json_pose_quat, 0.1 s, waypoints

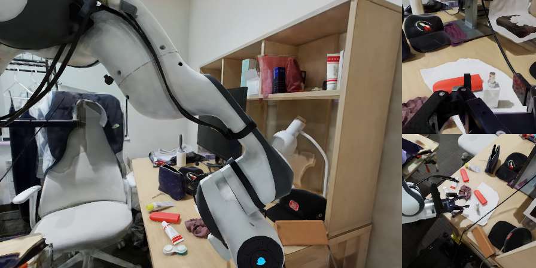R 664 -86 119, 60 75 -26, 78 -63 -2, 54. Camera 240 -503 426, 55 82 -14, 83 -56 2
{"arm": {"position": [0.664, -0.086, 0.119], "rotation": [0.268, -0.719, -0.337, -0.545], "gripper": 0.054}}

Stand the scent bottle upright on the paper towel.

{"arm": {"position": [0.667, -0.085, 0.119], "rotation": [0.263, -0.714, -0.342, -0.551], "gripper": 0.055}}
